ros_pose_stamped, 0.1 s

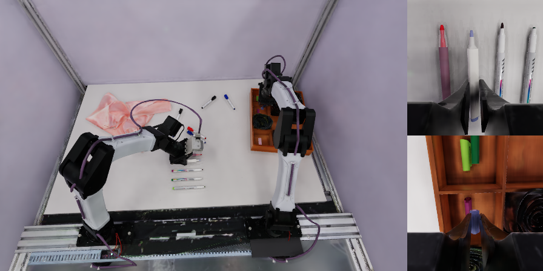R 548 -356 67, 51 -9 -85, -16 -99 1, 12. L 280 18 22, -3 -60 -80, -100 -2 6, 12. Camera -126 -48 864, 54 -2 -84, -4 -100 0
right_pose: {position: {x: 0.5482, y: -0.3560, z: 0.0668}, orientation: {x: 0.960, y: -0.076, z: 0.269, w: 0.024}}
right_gripper: {position: 0.0115}
left_pose: {position: {x: 0.2796, y: 0.0184, z: 0.0221}, orientation: {x: 0.686, y: -0.657, z: 0.204, w: 0.238}}
left_gripper: {position: 0.0116}

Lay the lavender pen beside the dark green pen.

right_pose: {position: {x: 0.5477, y: -0.3544, z: 0.0303}, orientation: {x: 0.971, y: -0.068, z: 0.230, w: 0.017}}
right_gripper: {position: 0.0000}
left_pose: {position: {x: 0.2822, y: 0.0194, z: 0.0169}, orientation: {x: 0.677, y: -0.664, z: 0.222, w: 0.226}}
left_gripper: {position: 0.0000}
